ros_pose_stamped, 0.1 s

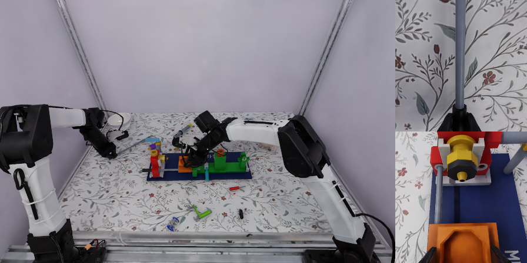R 345 69 70, -1 67 -74, 100 2 1, 50. L 403 407 38, 17 -16 -97, -68 -73 0, 12. Camera -173 6 660, 77 2 -64, 1 -100 -2
right_pose: {position: {x: 0.3454, y: 0.0689, z: 0.0700}, orientation: {x: -0.652, y: -0.668, z: -0.255, w: 0.254}}
right_gripper: {position: 0.0497}
left_pose: {position: {x: 0.4030, y: 0.4070, z: 0.0375}, orientation: {x: 0.925, y: -0.363, z: 0.106, w: 0.042}}
left_gripper: {position: 0.0122}

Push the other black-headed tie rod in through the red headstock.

right_pose: {position: {x: 0.3454, y: 0.0690, z: 0.0701}, orientation: {x: -0.651, y: -0.668, z: -0.256, w: 0.254}}
right_gripper: {position: 0.0072}
left_pose: {position: {x: 0.3897, y: 0.4202, z: 0.0642}, orientation: {x: 0.870, y: -0.477, z: 0.112, w: 0.063}}
left_gripper: {position: 0.0000}
